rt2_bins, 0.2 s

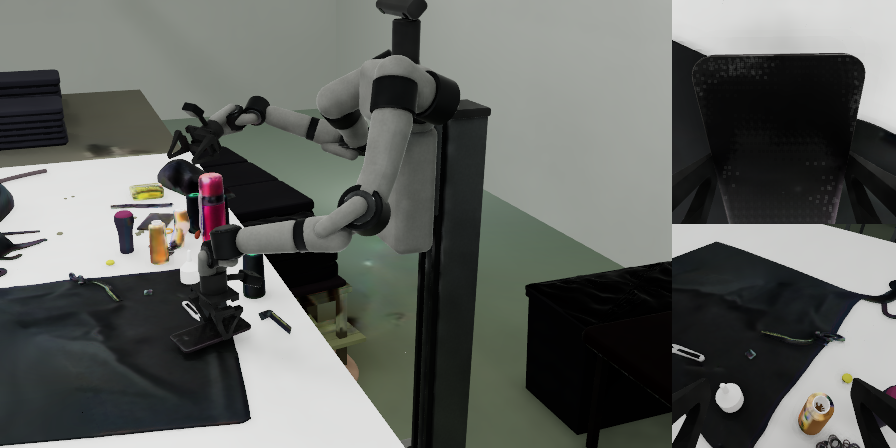R 448 -452 293, 76 49 -42, 55 -84 1, 89. L 472 35 43, -3 -4 -100, -29 96 -3, 78. Base. Camera 741 1526 824, -32 -88 -34, -94 34 0

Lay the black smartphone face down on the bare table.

0 128 154 124 129 129 146 2 132 132 142 103 141 143 73 128 128 128
